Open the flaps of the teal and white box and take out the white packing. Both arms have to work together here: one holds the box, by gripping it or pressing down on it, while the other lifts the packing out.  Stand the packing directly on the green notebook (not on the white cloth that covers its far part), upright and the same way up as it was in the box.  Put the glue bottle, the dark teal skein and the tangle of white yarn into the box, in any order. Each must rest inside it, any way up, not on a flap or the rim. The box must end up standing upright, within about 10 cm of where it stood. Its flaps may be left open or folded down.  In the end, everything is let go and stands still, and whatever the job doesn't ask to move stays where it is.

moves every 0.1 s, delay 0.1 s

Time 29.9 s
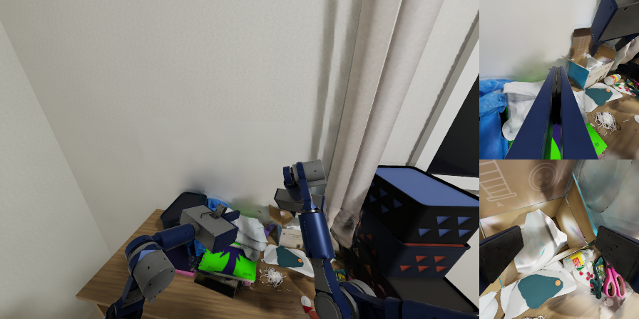C525 R567623374543583536581483444085e549602293 L499605360561537570576500435000e432634268 E500524

R498502503501504504500 L503501501
R497502503502504504500 L502501500
R497501503502504504500 L502501500
R498502503501504504500 L503501500501500499500
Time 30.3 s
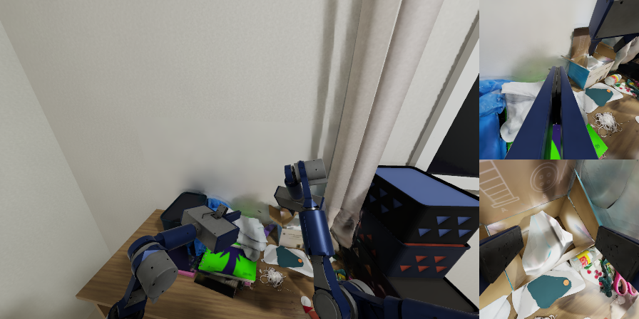C525 R566624375540584536578489438085e549601293 L500606361561537570576500435000e432634267 E500524

R498502503502504504500 L503501500
R498502502502504504500 L503501500
R498502502501504504500 L503501500
R498502503502504504500 L503501500
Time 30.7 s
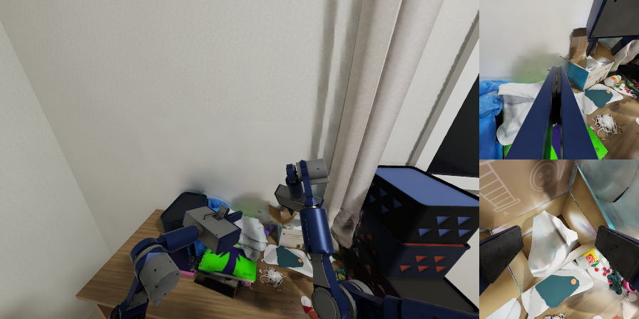C525 R566625376537586535574495433085e548601294 L501606361561536571576500435000e433634266 E500524

R498502503502504504500 L502501500
R498501502501502503500 L501500500
Le504500495
Le504500495
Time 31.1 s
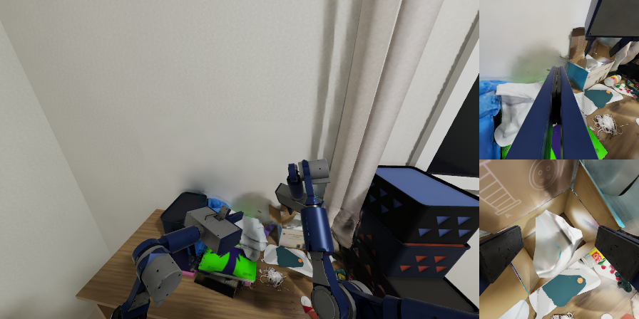C525 R565626377535587535572500430085e548600294 L502606360561536571576500435000e433634266 E500524

hold
hold
hold
L504502502e501500498
L515507506500499500500e505499498
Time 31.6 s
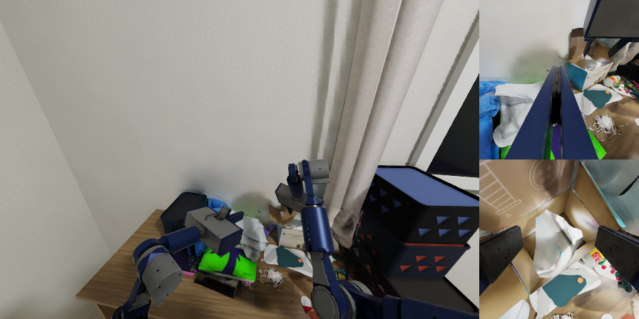C525 R565626377535587535572500430085e548600294 L503606361561535571576500434000e434634265 E500524

L528514510499498499500e509496499
L540518512499497499500e514494500
L548521510e517492501
L553522506e518491501
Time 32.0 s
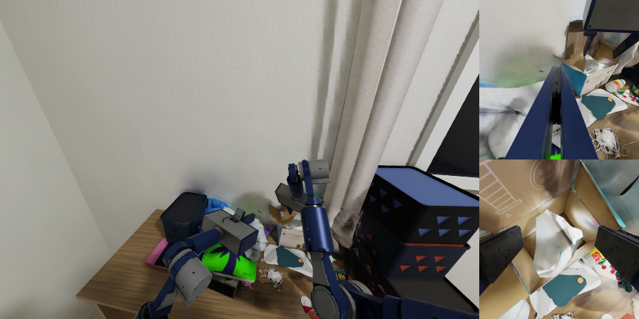C525 R565626377535587535572500430085e548600294 L516613365559536572578498437000e438633265 E500524

L552521502501501501500e517491502
L548518498e515491501
L538514496502502500500e512493500
L524508496e507496499
